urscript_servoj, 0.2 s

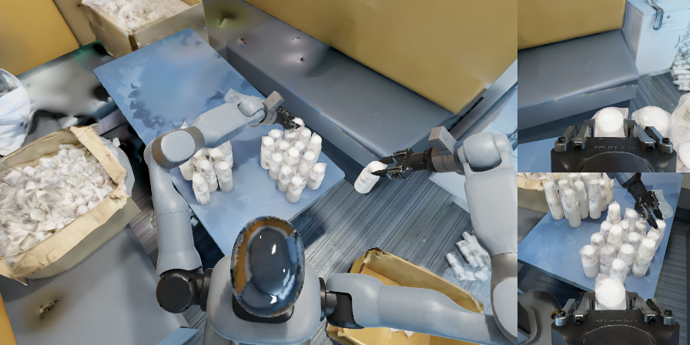R joints -50 -44 18 95 84 -13 -75, 393 -323 341, 24 55 -80, 91 -41 0, 40. L joints 127 77 -78 -65 -112 19 21, 701 -98 142, 39 -62 -68, -85 -52 -1, 39. Camera -92 12 1170, 47 3 -88, 8 -100 1
servoj([-0.8646, -0.7716, 0.3158, 1.6582, 1.4642, -0.2255, -1.3064]) # right
rq_move(157) # right
servoj([2.2191, 1.3442, -1.3597, -1.1320, -1.9533, 0.3358, 0.3676]) # left
rq_move(159) # left

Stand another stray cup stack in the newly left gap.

rq_move(195) # right
servoj([2.2268, 1.3438, -1.3588, -1.1350, -1.9521, 0.3286, 0.3602]) # left
rq_move(194) # left
